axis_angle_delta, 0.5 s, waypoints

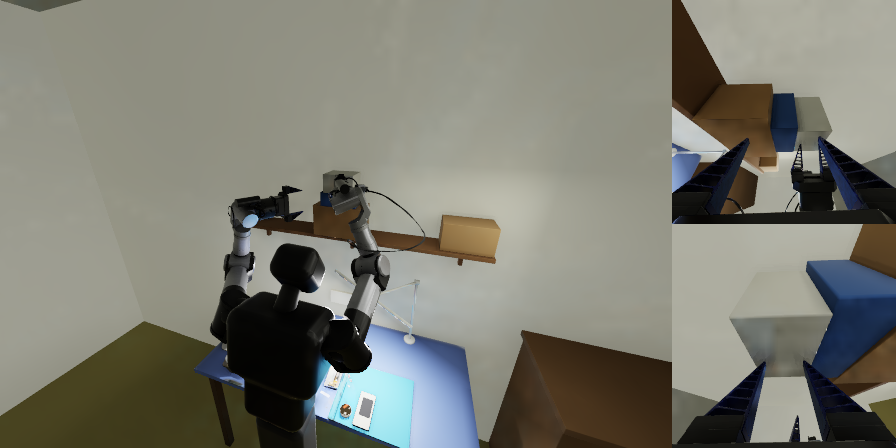R 528 6 912, 91 41 0, 0 0 -100, 55. L 475 171 834, 91 -42 0, 1 0 100, 103. Camera -552 -384 1150, 88 32 -35, 34 -94 0

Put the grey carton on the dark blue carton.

right position: -2.2 -1.4 -0.2; rotation: -0.34 0.88 -0.35 0.4; gripper: 8.8
left position: 0.0 0.0 0.0; gripper: 10.3
